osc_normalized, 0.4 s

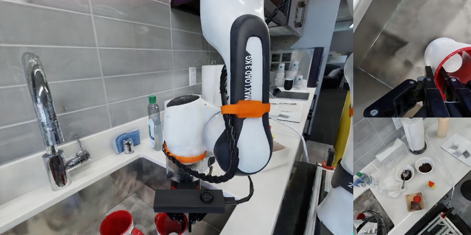R 318 197 -65, -1 1 -100, 78 62 0, 9. Camera 97 456 353, 65 -70 -31, -74 -67 -4

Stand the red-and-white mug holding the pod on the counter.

[0.011, -0.031, 0.454, -0.004, -0.003, 0.097, 1.00]
